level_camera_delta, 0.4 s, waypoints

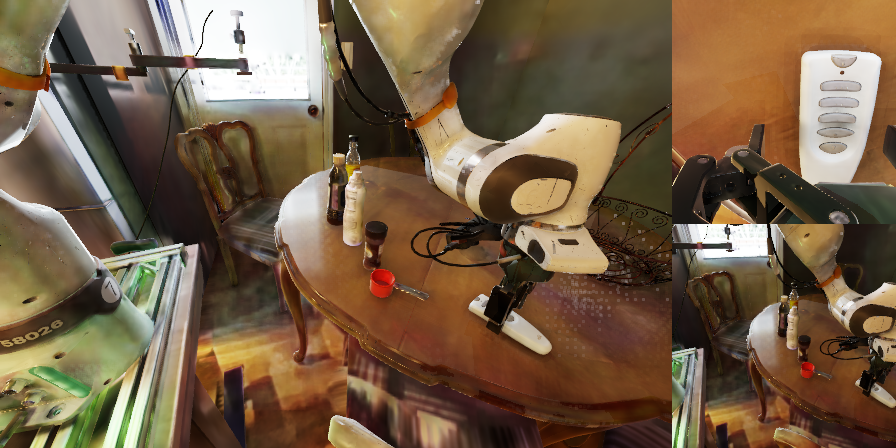R 318 388 279, 5 99 -10, 81 2 59, 86. Camera 412, 1 55 84, 100 -1 0

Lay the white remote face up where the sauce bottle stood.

R506507503502501498460
